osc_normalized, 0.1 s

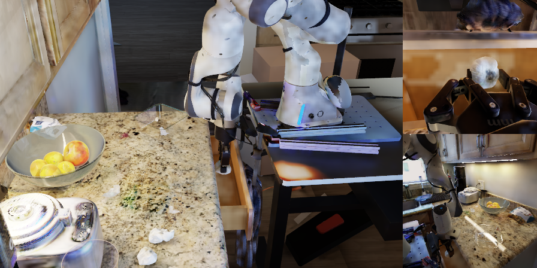R 254 11 -84, 6 9 -99, 5 99 9, 55. Camera 468 1233 796, -10 -85 -51, -99 11 0

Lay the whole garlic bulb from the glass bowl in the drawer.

[0.000, 0.001, -0.030, 0.002, -0.006, -0.001, 0.65]
